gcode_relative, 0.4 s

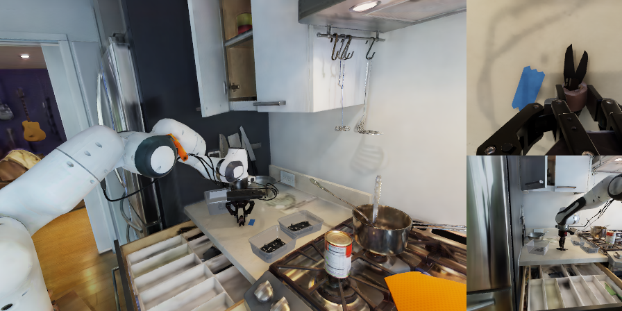R 752 26 21, -1 2 -100, -66 75 2, 27. Camera 6 -579 580, 75 62 -25, 62 -78 -9

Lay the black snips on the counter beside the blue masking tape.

G91 G1 X0.4 Y0.5 Z-0.2 A-0.3 B-0.1 C-0.2 S0.0
